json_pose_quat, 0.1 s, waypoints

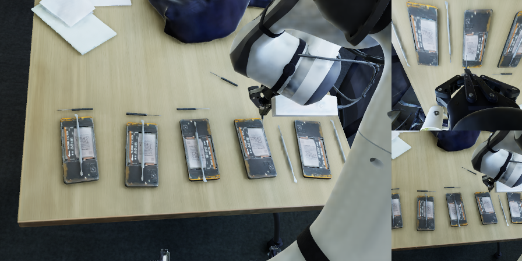R 553 -160 52, 12 2 -99, -5 100 1, 4. Camera -32 211 850, 53 -21 -82, -9 -98 19
{"arm": {"position": [0.553, -0.160, 0.052], "rotation": [0.061, -0.027, 0.998, 0.008], "gripper": 0.004}}

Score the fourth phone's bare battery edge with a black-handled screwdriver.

{"arm": {"position": [0.517, -0.150, 0.049], "rotation": [-0.123, -0.027, 0.992, -0.003], "gripper": 0.000}}
